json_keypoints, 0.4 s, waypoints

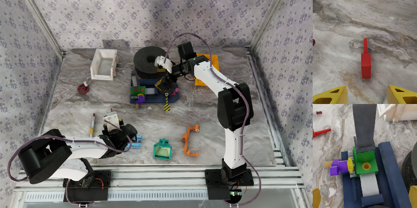R 425 -9 165, 12 80 -59, 99 -15 1, 80. L 248 207 49, 83 26 -49, 29 -96 -1, 33. Camera -161 -6 947, 49 1 -87, -1 -100 -1
{"right": {"points": [410.7, -105.1, 236.1, 375.9, -2.1, 164.8, 475.0, -16.7, 165.7]}, "left": {"points": [148.2, 176.4, 107.6, 255.8, 182.1, 48.7, 240.5, 232.7, 49.2]}}

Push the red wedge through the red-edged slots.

{"right": {"points": [410.7, -105.2, 236.1, 375.7, -2.2, 164.9, 474.9, -16.7, 165.7]}, "left": {"points": [158.0, 178.9, 107.5, 263.5, 184.1, 44.7, 248.3, 234.0, 45.1]}}
